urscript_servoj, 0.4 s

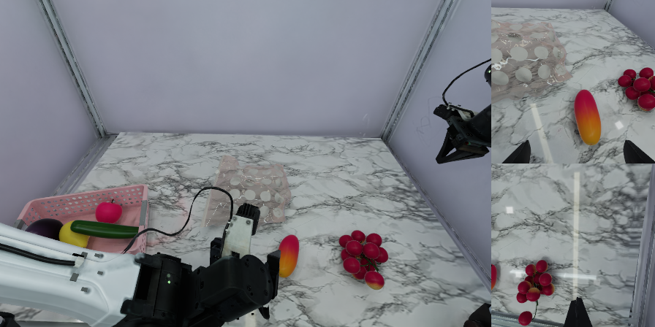R joints -14 97 101 -84 -14 -12, 334 -443 238, 23 20 -95, 0 -98 -20, 0. L joints -84 102 59 1 -45 -45, 161 -29 140, 76 -46 -46, -42 -88 20, 79. Camera -89 2 574, 76 -1 -65, 0 -100 2
servoj([-0.2406, 1.6941, 1.7634, -1.4634, -0.2517, -0.2032]) # right
rq_move(255) # right
servoj([-1.4735, 1.7767, 1.0369, 0.0256, -0.7864, -0.7820]) # left
rq_move(40) # left

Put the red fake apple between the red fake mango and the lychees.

servoj([-1.3094, 1.5783, 1.0057, -0.3790, -0.5770, -0.9079]) # left
rq_move(38) # left
